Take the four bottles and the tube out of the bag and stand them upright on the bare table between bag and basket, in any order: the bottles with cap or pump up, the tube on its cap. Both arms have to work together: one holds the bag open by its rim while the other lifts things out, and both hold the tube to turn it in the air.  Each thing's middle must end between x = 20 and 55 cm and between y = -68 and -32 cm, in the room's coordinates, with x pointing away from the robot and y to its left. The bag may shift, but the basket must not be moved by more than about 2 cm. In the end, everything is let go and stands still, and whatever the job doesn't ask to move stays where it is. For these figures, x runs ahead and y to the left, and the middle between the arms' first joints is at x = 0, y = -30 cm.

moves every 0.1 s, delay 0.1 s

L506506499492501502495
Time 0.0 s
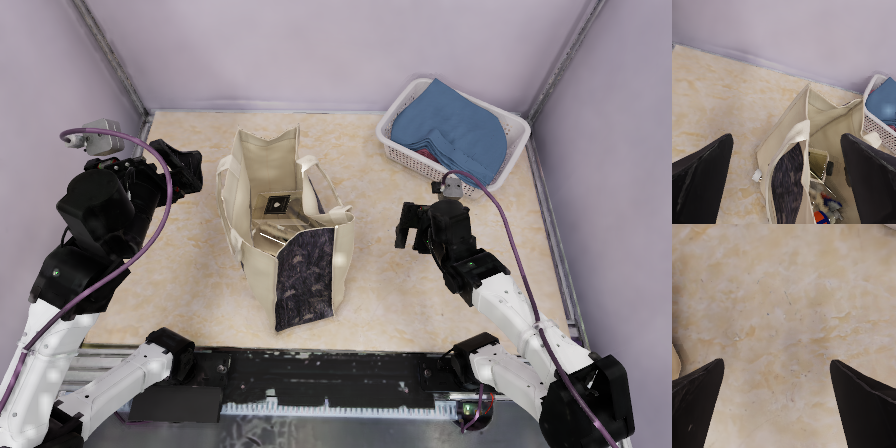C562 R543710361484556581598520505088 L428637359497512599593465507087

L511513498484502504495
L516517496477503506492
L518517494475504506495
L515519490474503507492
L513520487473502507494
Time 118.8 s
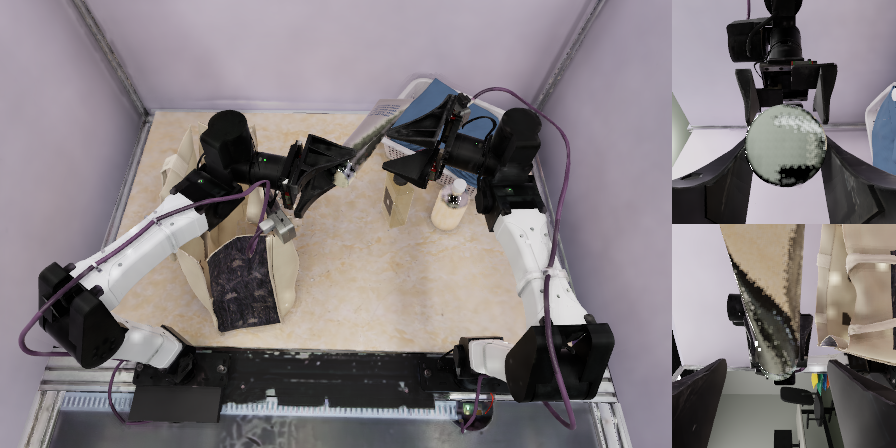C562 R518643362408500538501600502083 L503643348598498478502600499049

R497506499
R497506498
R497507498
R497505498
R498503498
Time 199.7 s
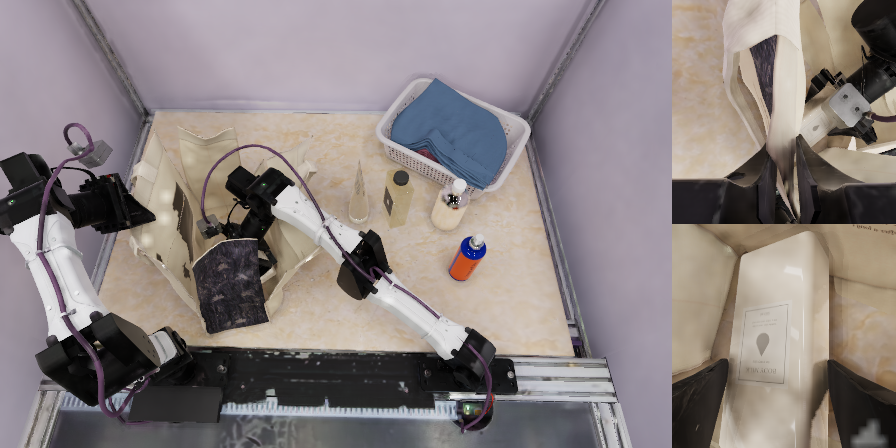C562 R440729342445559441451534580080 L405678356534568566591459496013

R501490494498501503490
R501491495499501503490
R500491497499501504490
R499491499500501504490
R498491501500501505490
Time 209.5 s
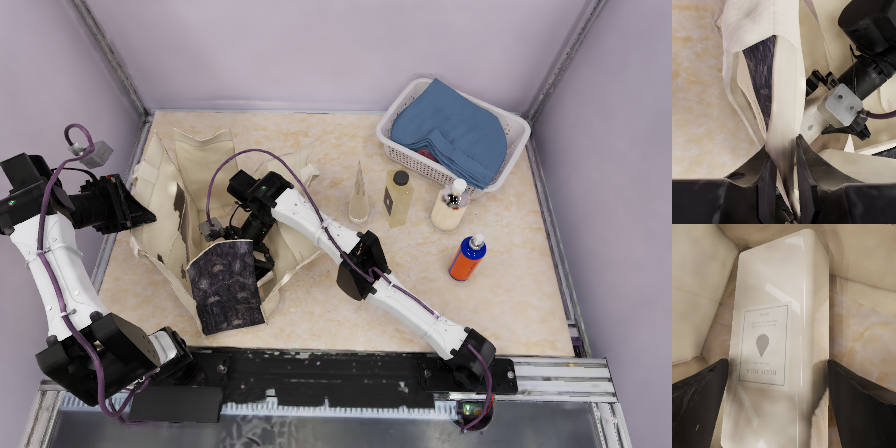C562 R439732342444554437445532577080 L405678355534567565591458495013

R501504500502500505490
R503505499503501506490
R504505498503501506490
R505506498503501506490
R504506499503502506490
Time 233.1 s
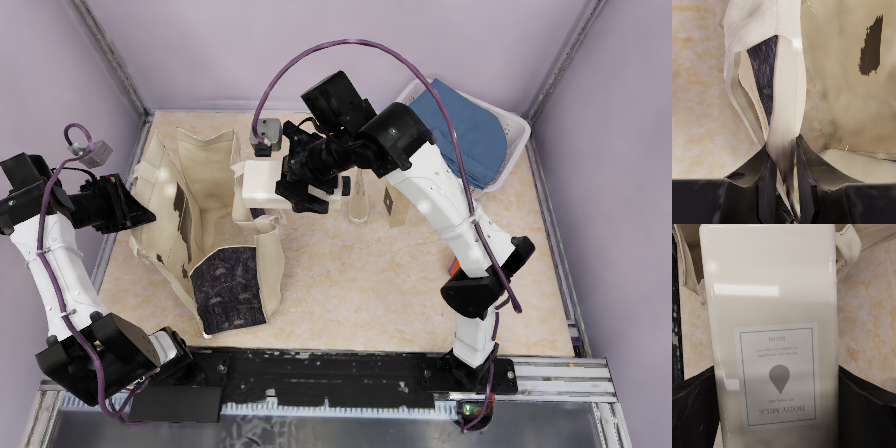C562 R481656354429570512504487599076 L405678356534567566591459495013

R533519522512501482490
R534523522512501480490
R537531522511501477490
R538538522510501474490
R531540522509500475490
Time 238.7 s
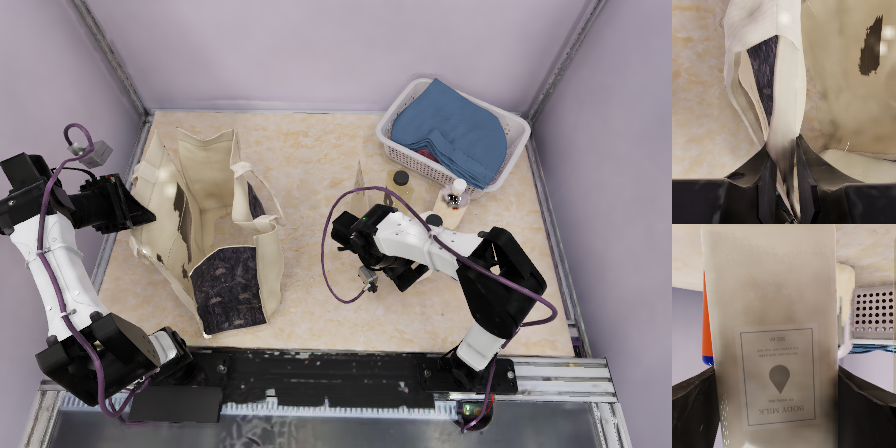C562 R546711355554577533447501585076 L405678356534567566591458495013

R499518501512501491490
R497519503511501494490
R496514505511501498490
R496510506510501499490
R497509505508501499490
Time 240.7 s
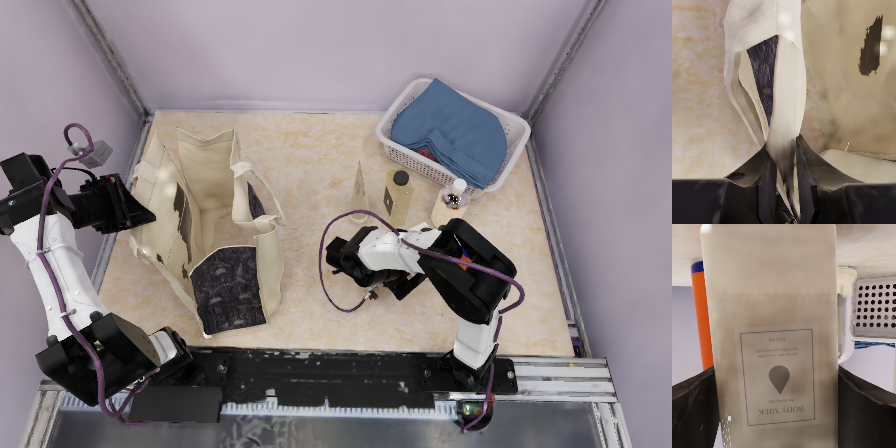C562 R546720355563564543447495585075 L405678356534567566591458495013

R498505498
R499505498
R499505498
R499505498
R499505498
R499504498
R499504498
R499504498
R499504498
R499504498
R499503498
R499503499
R499503499
R499503499
R499503499
R499503499
R499503499
R499503499
R499503499
R499503499499500501514 L501500500500500500536
R499503499499500501513 L500500500500500500536
R499503499499500501513 L501499500500500499533
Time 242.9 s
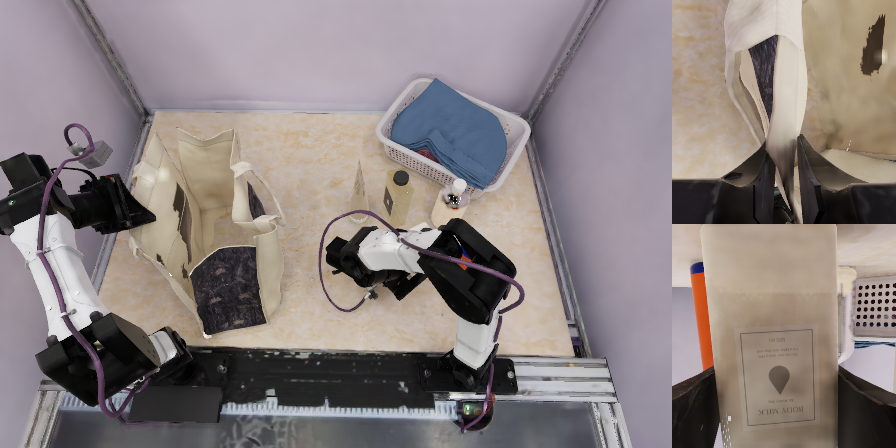C562 R546721355562566543448494585081 L405678355533568565591460496030

R502495501500499497500 L503496501
R505490501500498494500 L504495502501501497500
R506490501500498493500 L504495502
R506490501500498493500 L504495502
R499485497501498494500 L502479500
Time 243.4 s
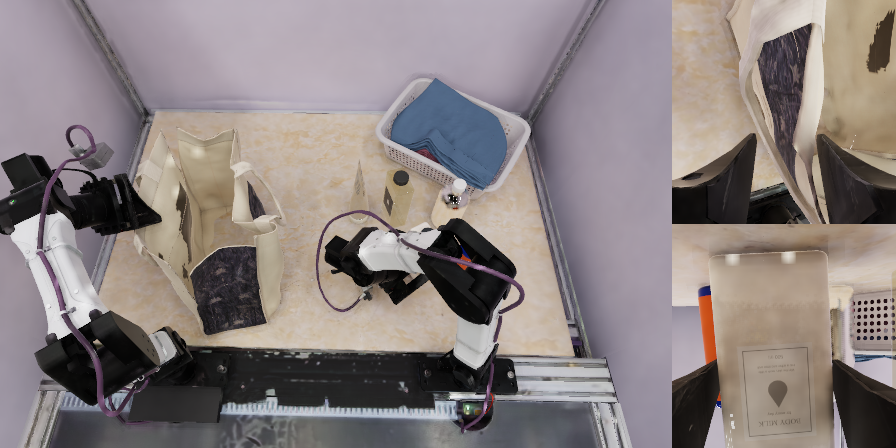C562 R545723354560569541449493586087 L404679355533570564592460497048

R491481493501498495500 L501463498503501499500
R485481492502499497500 L500455498503501499500
R480480491 L501452495504501500500
R481481488503503500500 L504455491503501498500
R484482487502503501500 L505459490502501498500
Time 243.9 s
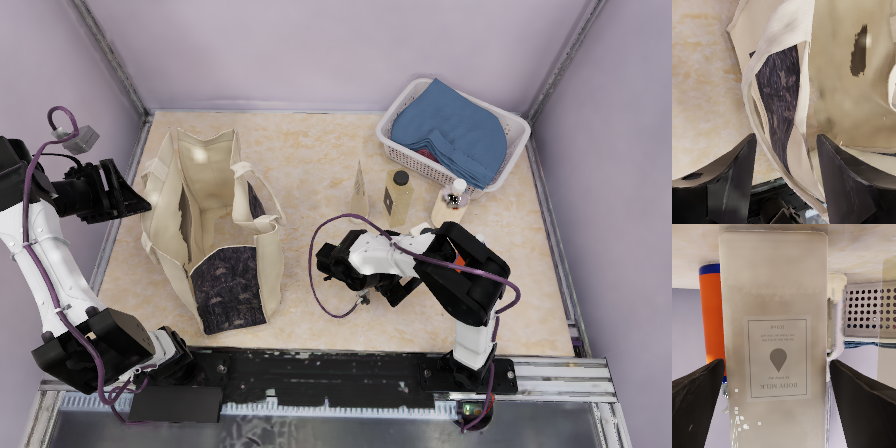C562 R540718352561566543445497583087 L403667355532568566592461496048

R478475481503504502500 L511453488508501499500
R473468476504504504500 L516448487513501500500
R477461479508505507500 L515460489512501499500
R488460484511505509500 L513472492509501500500
R501464489511506509500 L510486494505502499500
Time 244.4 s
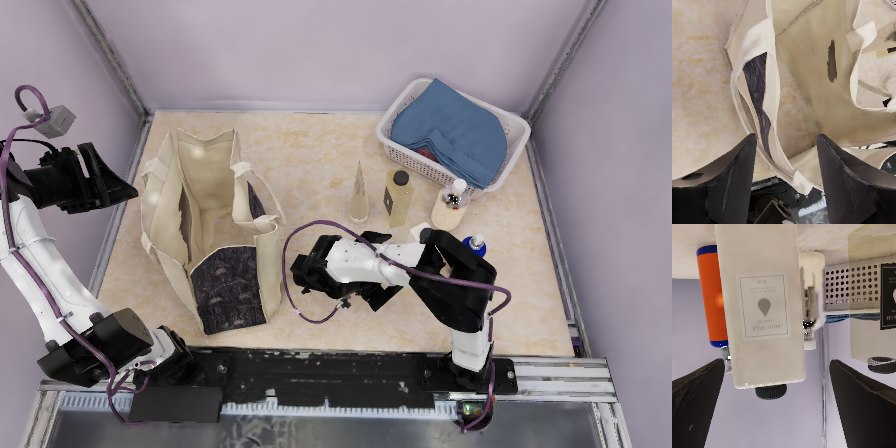C562 R529708347558565549443490581087 L405651352532562572592462492048

R505471493510506509500 L506493497503501499500
R502470497511504510500 L504493499503501499500
R499472499511503510500 L503493500503501500500
R498474500511502509500 L502494500503501500500
R498475500511502509500 L501495499
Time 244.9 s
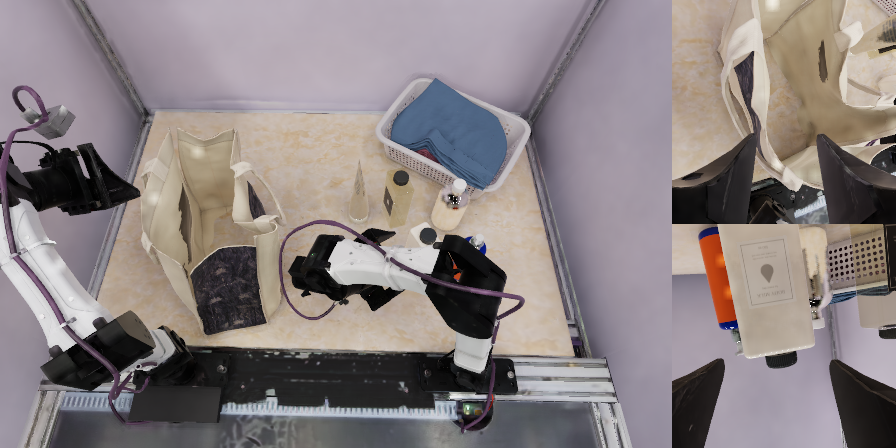C562 R530701345557564551447481583087 L407649351533560573591460491048

R498477500510502509500 L501497499
R499478501510501509500 L500498499
R499478501510501509500
R499478501510501509500
R498480501508501508500
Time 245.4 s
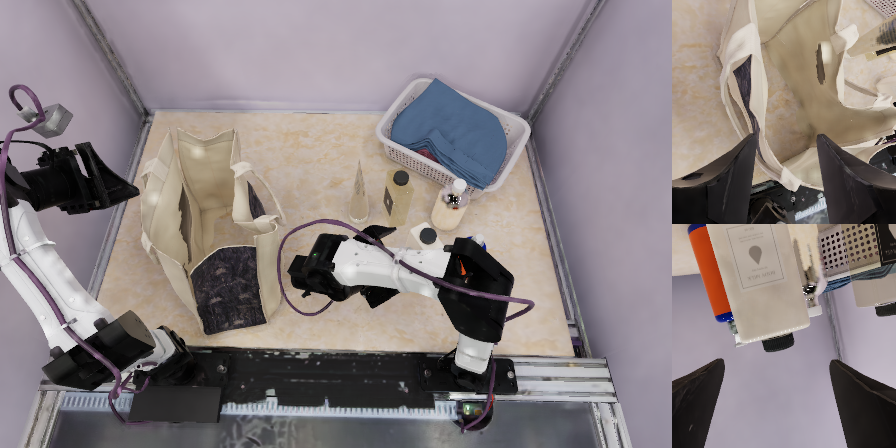C562 R530696344554563556448473581087 L407648351534559574591461490048

R498484501507501507500
R498487501506501506500
R499489501505501506500
R499489501505501506500
R499489501505502506500
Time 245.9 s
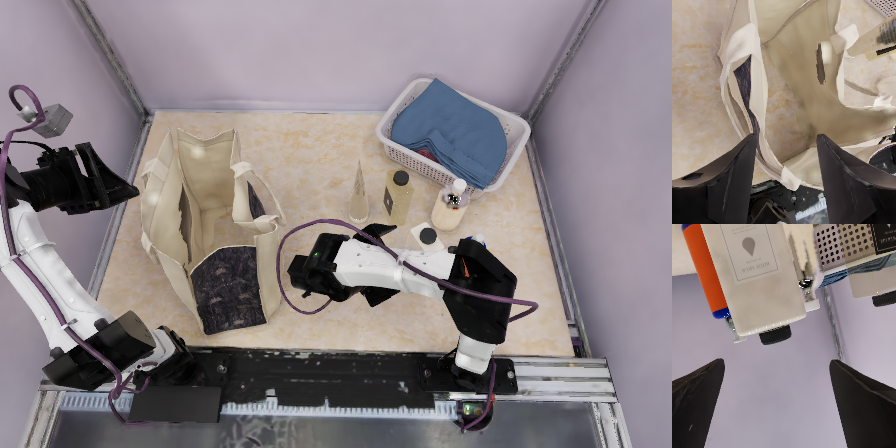C562 R530694344553563557448470580087 L407648351534559574591461489048

R499490501505501505500
R499493501503501504500
R500497500
hold
hold
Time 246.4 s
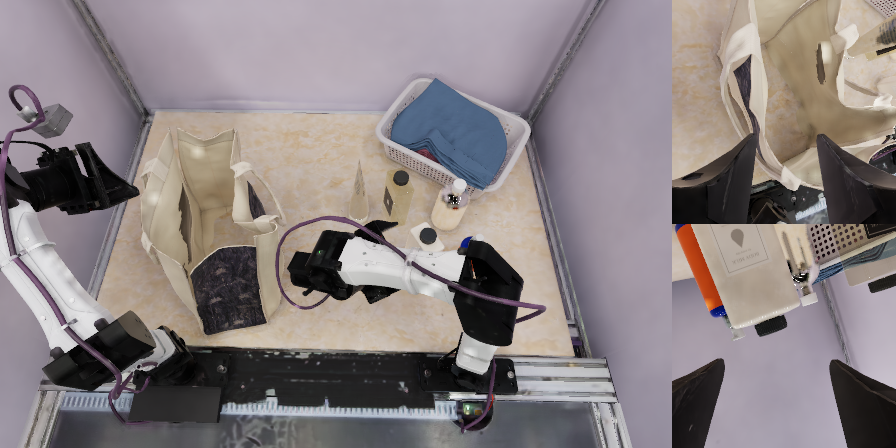C562 R530691344550563559451464580087 L407648351534559574591461489048

hold
hold
hold
hold
hold
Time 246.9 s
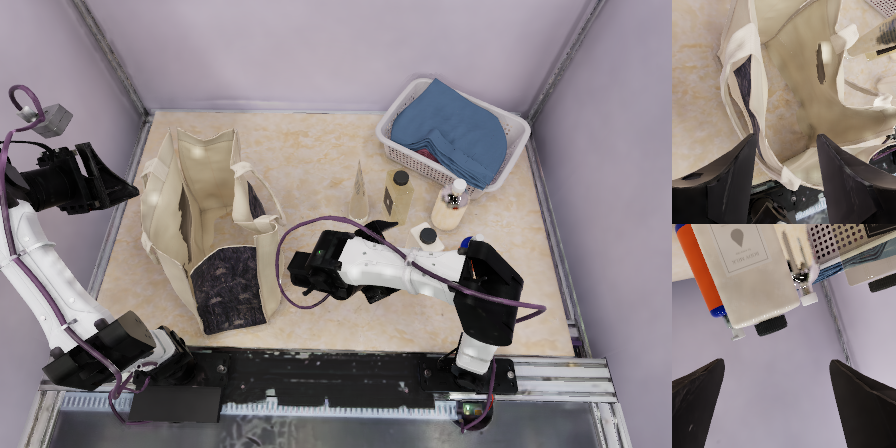C562 R530691344550563559451464580087 L407648351534559574591461489048

hold
hold
hold
hold
hold
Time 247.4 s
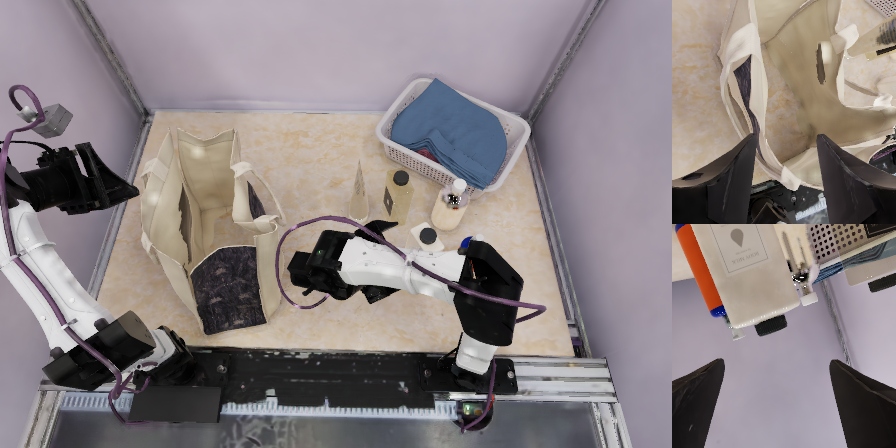C562 R530691344550563559451464580087 L407648351534559574591461489048

hold
hold
hold
hold
hold
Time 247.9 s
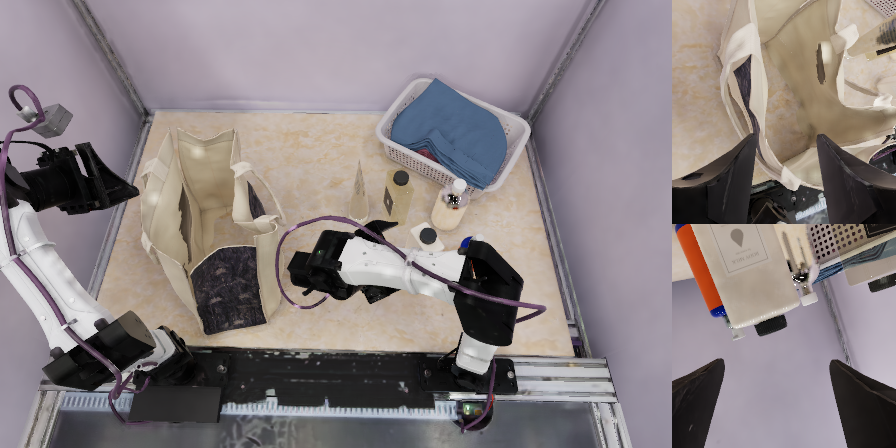C562 R530691344550563559451464580087 L407648351534559574591461489048

done
